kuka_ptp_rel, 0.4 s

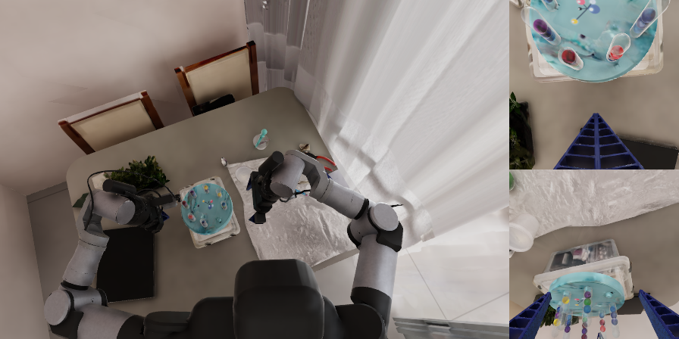R joints -76 -38 50 -89 -85 81 60, 392 23 212, -1 34 -94, -100 -5 -1, 103. L joints -25 69 -6 -102 86 88 140, 367 308 185, 12 -35 -93, -96 -29 -1, 2. Camera 69 1 1330, 37 0 -93, -4 -100 -2

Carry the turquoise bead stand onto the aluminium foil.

R: PTP_REL {A1 -1.50, A2 4.26, A3 1.77, A4 6.16, A5 0.99, A6 -0.61, A7 -3.40}
L: PTP_REL {A1 -4.44, A2 -1.53, A3 -4.46, A4 1.11, A5 -3.03, A6 1.59, A7 -0.69}
L: GRIP(1.1)
